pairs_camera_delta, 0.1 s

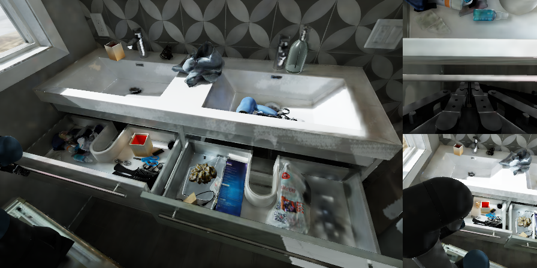R -682 147 754, 14 50 85, 95 17 -25, 1. Camera 480, -6 -70 -71

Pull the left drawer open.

position x=+17 y=-42 z=+38 rotation rx=+2.0 ry=+0.3 rz=-0.3 grip=-1
